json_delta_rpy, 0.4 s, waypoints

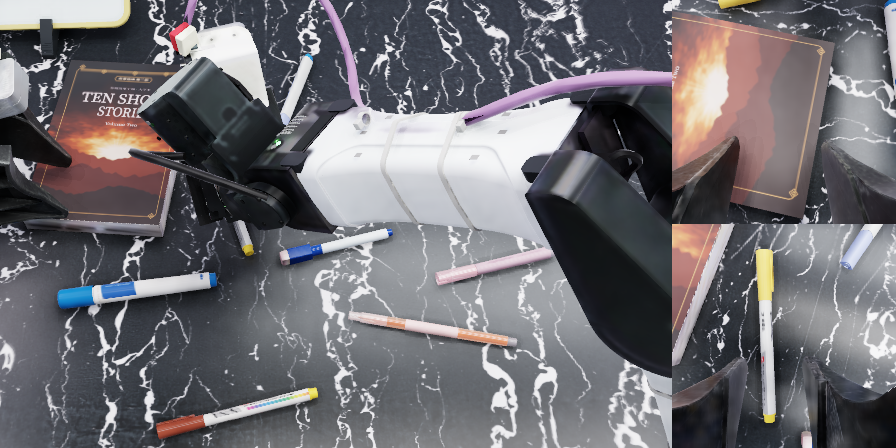R 347 80 57, 71 22 -66, 32 -95 3, 37. L 350 251 56, 11 -88 -45, -99 -12 -1, 56. Camera -117 -2 701, 54 -2 -84, -2 -100 1

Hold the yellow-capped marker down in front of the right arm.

{"right": {"position": {"x": -1.7, "y": 5.0, "z": -12.7}, "rotation": {"roll": 0.7, "pitch": -0.2, "yaw": -0.2}, "grip": 0.41}, "left": {"position": {"x": -4.8, "y": -6.0, "z": 6.5}, "rotation": {"roll": -1.8, "pitch": 1.7, "yaw": -0.6}, "grip": 0.63}}
